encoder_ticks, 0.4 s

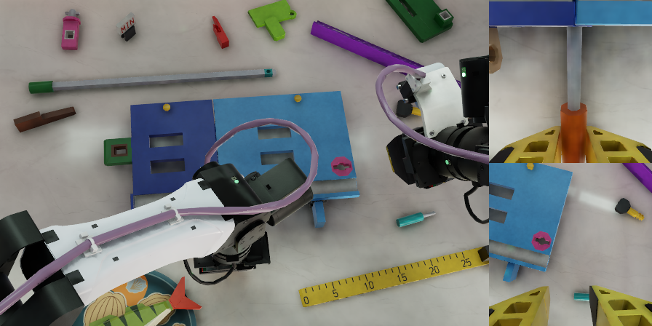R joints 8 76 66 -51 -6 -11, 323 -245 178, 46 18 -87, 35 -94 0, 27. L joints -56 118 85 -55 -4 -60, 230 -12 25, 7 2 -100, 8 -100 -1, 15. Camera 3 2 859, 40 -5 -91, -3 -100 4
2141,2915,2800,1472,1975,1924,27,1416,3392,3020,1420,2003,1361,15

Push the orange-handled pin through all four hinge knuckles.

2141,2915,2800,1472,1975,1924,26,1429,3399,3034,1420,2003,1373,14
